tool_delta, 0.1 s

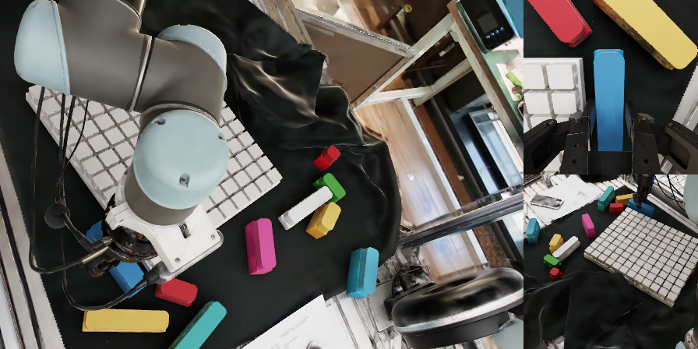R 74 707 170, -1 100 0, -76 -1 -65, 36. Camera 768, 37 83 42, 91 -41 0

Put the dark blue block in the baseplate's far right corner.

R501499510500500499501
